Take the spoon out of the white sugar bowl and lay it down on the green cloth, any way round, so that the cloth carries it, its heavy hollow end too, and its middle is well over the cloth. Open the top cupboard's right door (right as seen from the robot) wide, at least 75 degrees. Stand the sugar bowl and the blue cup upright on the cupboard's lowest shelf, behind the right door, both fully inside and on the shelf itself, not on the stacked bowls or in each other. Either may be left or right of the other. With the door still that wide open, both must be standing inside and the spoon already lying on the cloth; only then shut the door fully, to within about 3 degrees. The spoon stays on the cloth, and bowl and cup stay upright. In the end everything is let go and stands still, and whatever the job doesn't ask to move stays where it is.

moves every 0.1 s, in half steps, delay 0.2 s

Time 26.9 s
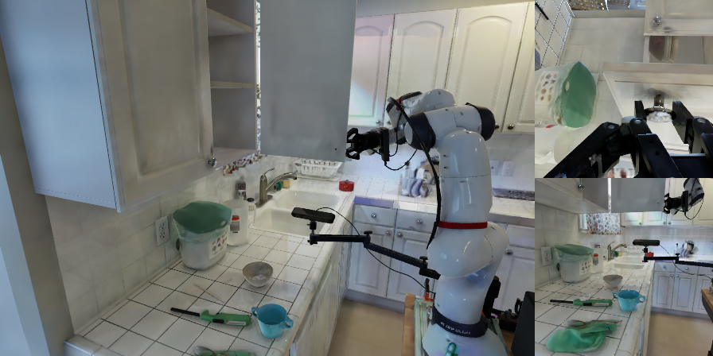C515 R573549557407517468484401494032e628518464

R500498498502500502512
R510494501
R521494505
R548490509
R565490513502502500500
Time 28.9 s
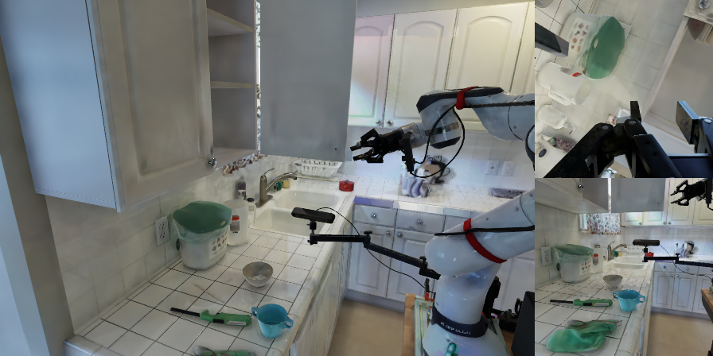C515 R580548525407534515463411472040e656521396

hold
R495506497502498498500
R489512494504496497500
R471536480505490495500
R455554472509486495500
R436578461513482492500
R427588456515480492500
R422596451515476490500
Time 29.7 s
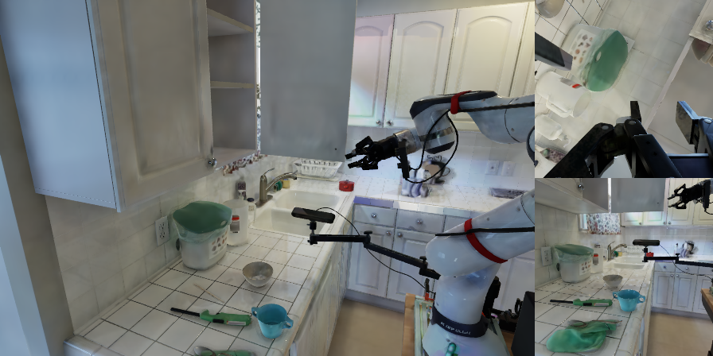C515 R573557520407537509463415464040e657520397

R423594455517476489500
R425592457519476489500
R424594453519476491500
R428596452519474491495
R428596452521472491495
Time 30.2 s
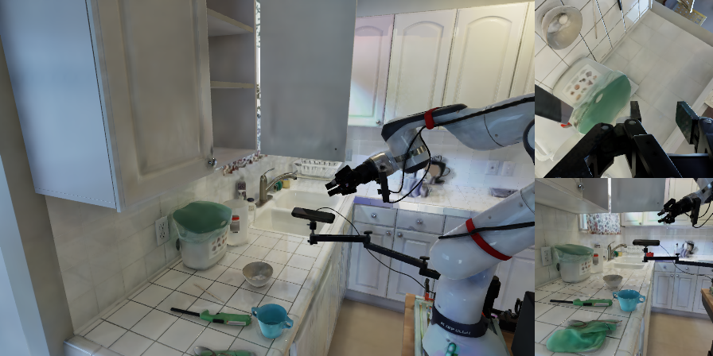C515 R552584505412546493466426441040e655517406

R430596452523470491500
R430596450523470491500
R434598449525466492500
R436598449527462492500
R438600449528460496500
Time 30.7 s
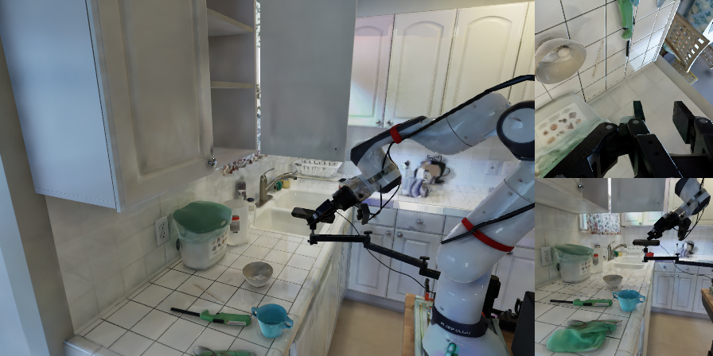C515 R535609491420556479481444420035e645512421

R437600447530458498500
R437600445529456502500
R437598445529456502500
R438596451525462504500
R441596454521466503500
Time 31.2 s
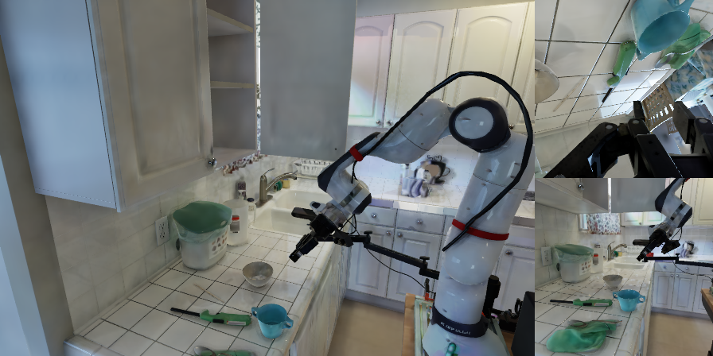C515 R521632477431564467512465407035e626511435

R453576467512478502500
R463556481506490501500
R479528493
R489516494
R494508499
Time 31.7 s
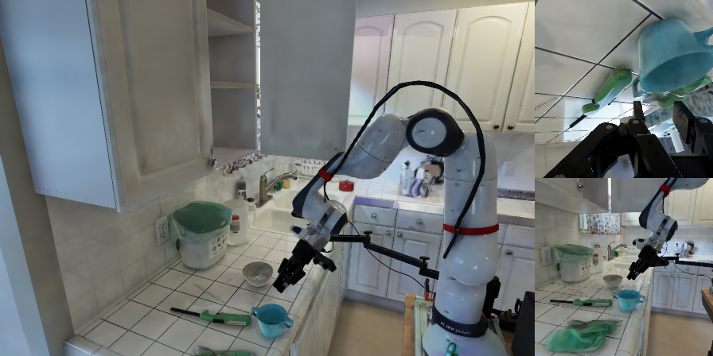C515 R510652467438568461532476408035e606517444

R496504501
hold
hold
hold
hold
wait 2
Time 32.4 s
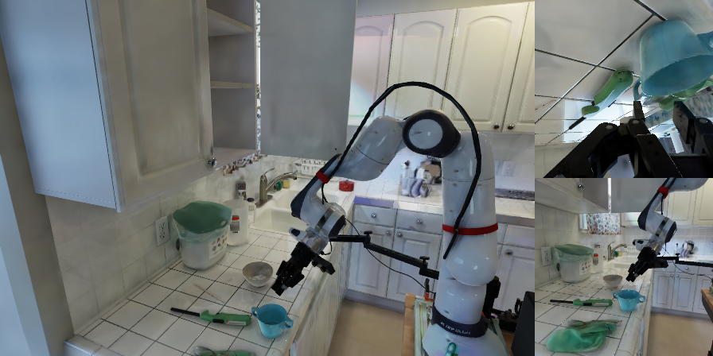C515 R509653467437568461532477408035e604518445

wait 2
R495506497
R491514495
R482530490
R474542490
R472544486
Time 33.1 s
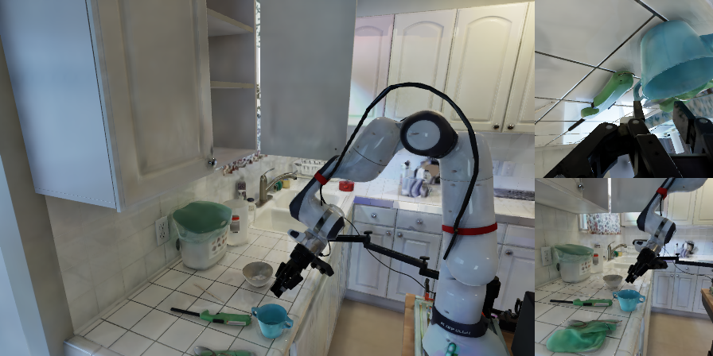C515 R507655466438568461532477408035e602519446

R472542488
R478528489
R481522493
R489514496
R493508497
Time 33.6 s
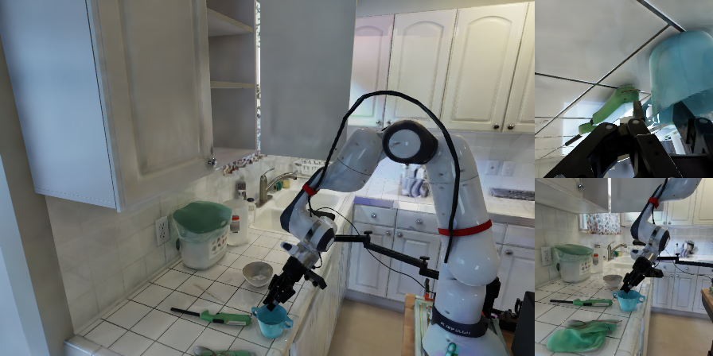C515 R501665463438568461532477408035e593524449

R498502498500500502465
R498500500500500502465
R500500500500500500468
R500500500500498500478
R500498500500498500487
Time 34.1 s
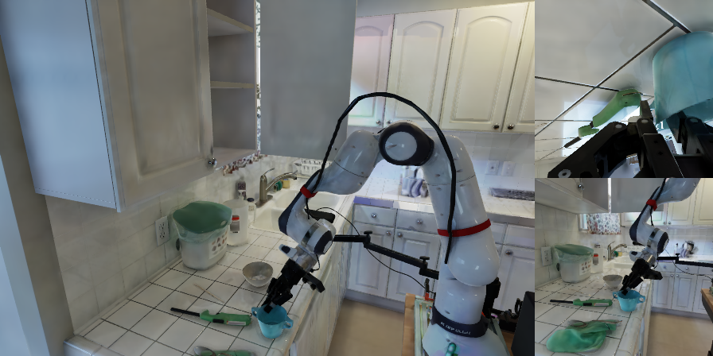C515 R500667462437567461532477408017e591525450

R500498500500500500493
R500500500498500500493
R500500500500500500493
hold
hold
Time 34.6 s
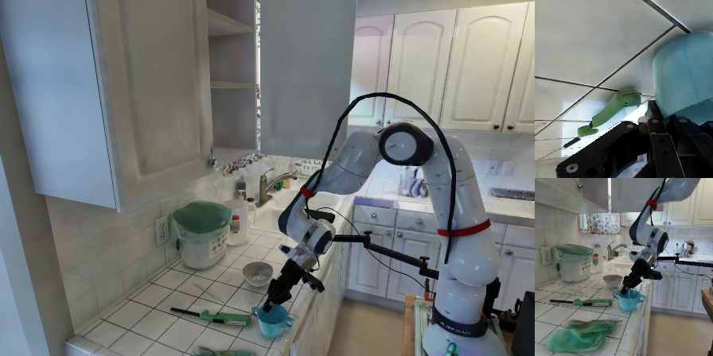C515 R500667462437567461533477408007e591525450

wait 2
R500490500
R500480500
R502464498
R502456498
R502464498
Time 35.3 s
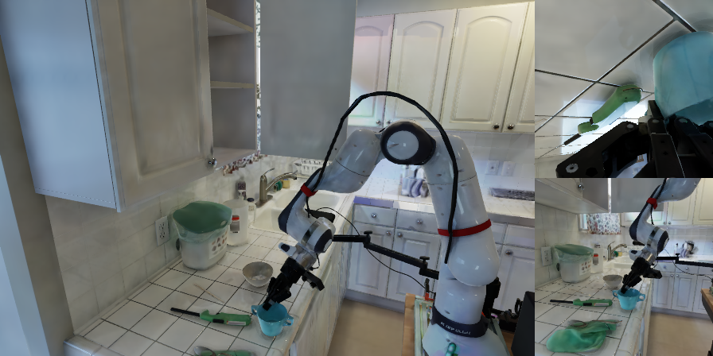C515 R500664462437568461533478408007e592524449

R502476498
R504494497
hold
hold
hold
